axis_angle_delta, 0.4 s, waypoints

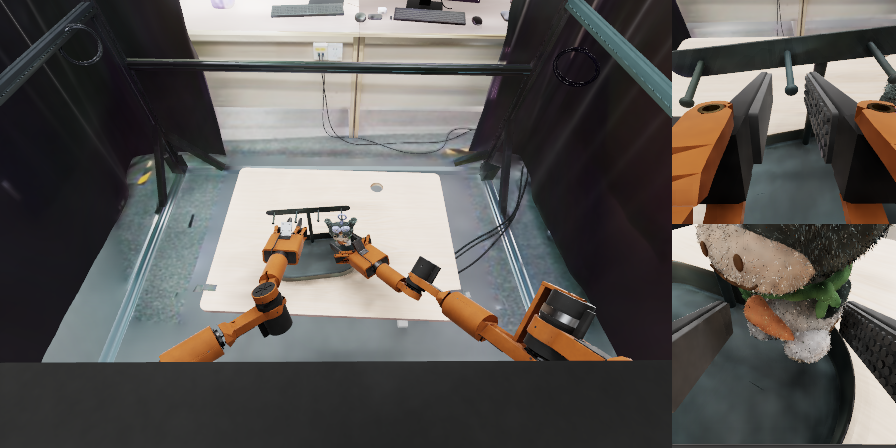R 615 -15 54, 74 52 -43, 57 -82 0, 68. L 592 120 184, 87 -6 -49, -7 -100 0, 21. Base. Camera 58 -1 932, 58 0 -82, 0 -100 -1

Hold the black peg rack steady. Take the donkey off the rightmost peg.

right position: 0.0 0.2 0.0; gripper: 5.4
left position: 0.0 -0.1 0.0; rotation: 0.93 0.37 0.04 0.4; gripper: 0.6
base: 0.0 0.0 0.1
